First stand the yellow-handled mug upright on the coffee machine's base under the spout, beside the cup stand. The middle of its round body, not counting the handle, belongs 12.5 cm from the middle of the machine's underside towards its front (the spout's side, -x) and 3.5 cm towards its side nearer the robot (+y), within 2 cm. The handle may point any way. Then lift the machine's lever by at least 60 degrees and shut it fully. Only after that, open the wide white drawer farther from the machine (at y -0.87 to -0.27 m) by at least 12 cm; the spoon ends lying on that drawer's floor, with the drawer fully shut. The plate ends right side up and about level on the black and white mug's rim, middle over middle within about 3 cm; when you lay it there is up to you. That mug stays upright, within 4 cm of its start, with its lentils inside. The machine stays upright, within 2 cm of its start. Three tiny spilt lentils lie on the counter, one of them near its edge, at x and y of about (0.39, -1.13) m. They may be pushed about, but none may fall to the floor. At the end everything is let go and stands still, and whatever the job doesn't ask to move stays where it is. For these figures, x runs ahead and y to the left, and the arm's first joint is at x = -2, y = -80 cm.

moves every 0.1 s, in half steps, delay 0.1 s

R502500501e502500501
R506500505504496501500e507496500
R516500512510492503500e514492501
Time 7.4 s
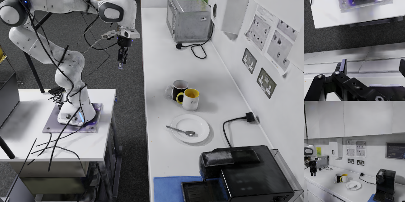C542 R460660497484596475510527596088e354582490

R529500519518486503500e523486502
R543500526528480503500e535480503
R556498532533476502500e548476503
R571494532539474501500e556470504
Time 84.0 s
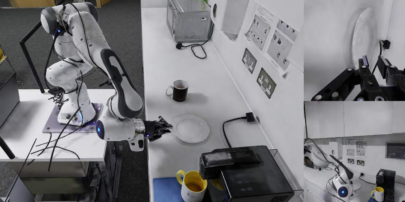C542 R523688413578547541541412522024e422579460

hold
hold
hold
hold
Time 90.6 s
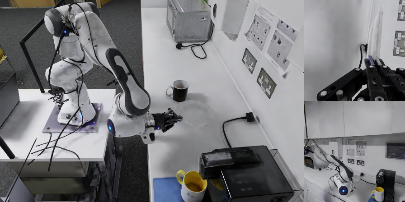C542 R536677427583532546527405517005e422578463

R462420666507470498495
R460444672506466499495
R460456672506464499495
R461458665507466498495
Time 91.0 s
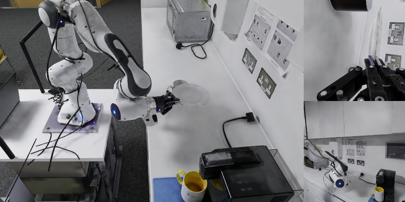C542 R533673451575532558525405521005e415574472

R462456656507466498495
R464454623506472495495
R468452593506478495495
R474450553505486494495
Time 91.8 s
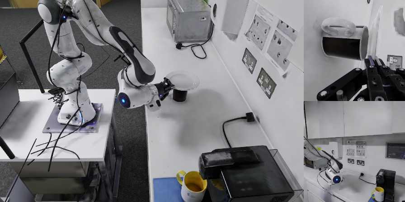C542 R529673474565533569523405523005e412572477

R486452505505494494495
R486456502504496495495
R488468499
R491482498
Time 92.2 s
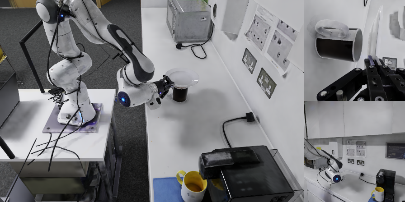C542 R528668474564530571519405523005e410572478

R496494499
hold
R503506500
R504506498
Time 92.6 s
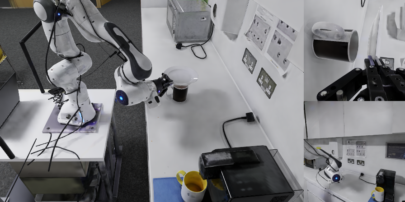C542 R527667475564530571520405522005e408571479

R506506499
R506506499
R506506499
R506506499
R506504499
R506502499
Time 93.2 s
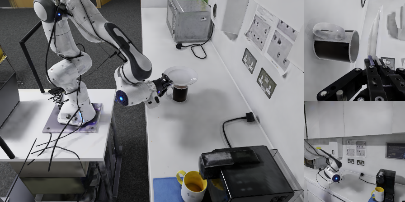C542 R527667475564530571520405522005e408571479

R506500499
R507498498
R506498499
R504498498
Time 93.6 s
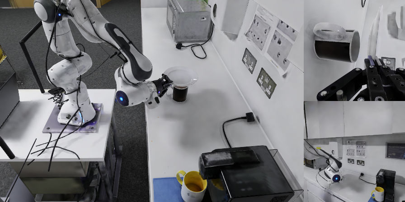C542 R527667474564530571520405522005e408571479

hold
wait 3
R500522500
R501544498500500503495
R500554497
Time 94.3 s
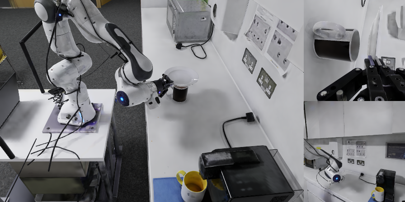C542 R528669474564530571521405521005e410572478

R501558496
R504548495
R506538495
R508522493
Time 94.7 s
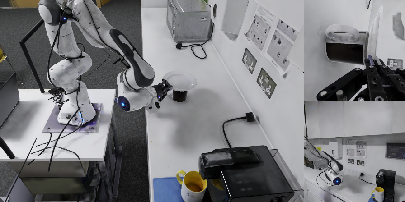C542 R527677475562531572523405521005e414573476

R508510493
R506504495
R504502495
R504502495
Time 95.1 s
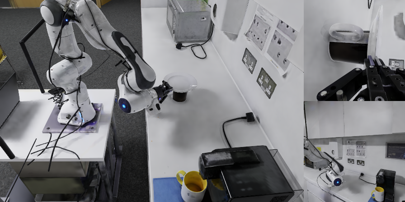C542 R528677474562531572522405522005e416573475

R502502497
hold
hold
hold
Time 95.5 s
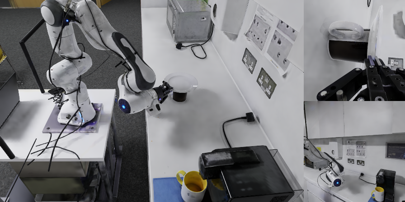C542 R528678474564530571521405521005e416573474

hold
hold
R496500499499500502524
R496500499499500502524
R494500498499500502523
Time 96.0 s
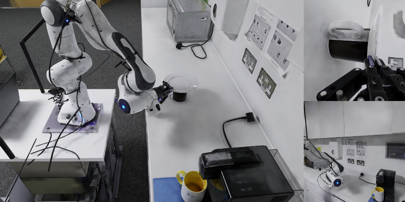C542 R528678474564530571521405521015e416573474

R494502498499500502513
R479498482
R463496465
R444490448499500502540
